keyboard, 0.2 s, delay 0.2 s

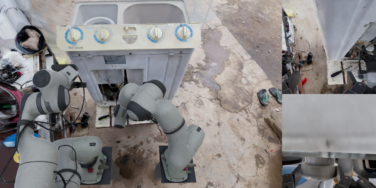R -117 1167 692, 7 24 97, -100 0 7, 66. L -378 818 515, -1 88 48, 100 0 1, 88. Camera 1361, 0 87 49, 100 0 0

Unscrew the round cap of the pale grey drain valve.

R> q8 x42
